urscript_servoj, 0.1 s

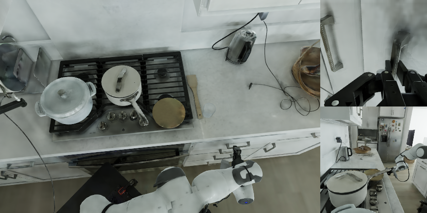R joints -31 57 0 -84 93 131 -54, 740 -264 -158, 76 44 -48, 35 35 87, 12. Camera 195 -135 1050, 35 29 -89, 64 -77 0
servoj([-0.5387, 0.9958, 0.0070, -1.4675, 1.6252, 2.2812, -0.9339])
rq_move(219)

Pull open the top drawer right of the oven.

servoj([-0.6102, 0.9444, -0.0314, -1.5485, 1.5971, 2.2148, -0.9761])
rq_move(255)
